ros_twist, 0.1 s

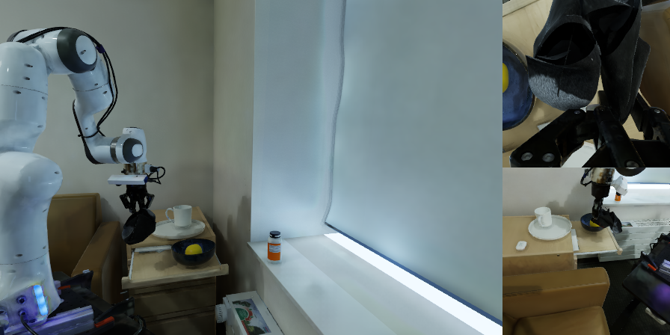R 442 219 197, 0 0 -100, -51 86 0, 25. Camera -217 -859 547, 78 61 -13, 61 -79 -1

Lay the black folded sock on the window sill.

twist: {linear: {x: 0.000, y: 0.001, z: 0.003}, angular: {x: 0.00, y: 0.00, z: 0.00}}
gripper: {position: 0.000}
